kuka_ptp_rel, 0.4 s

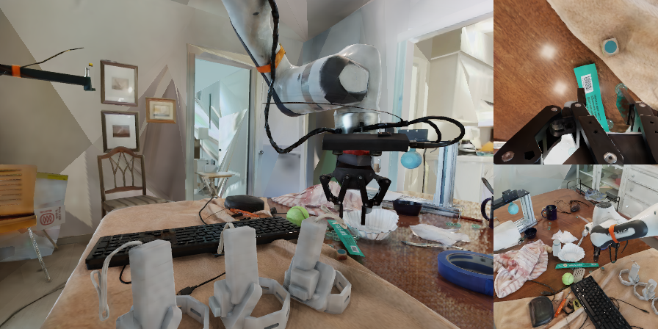R joints -10 39 -3 -91 1 132 -41, 686 -155 83, 2 -1 -100, -45 89 -2, 38. Camera 173 -392 228, 66 75 -7, 75 -66 3

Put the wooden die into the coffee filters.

PTP_REL {A1 -0.89, A2 -1.06, A3 0.42, A4 -3.12, A5 -1.11, A6 0.98, A7 -4.54}
GRIP(37.4)
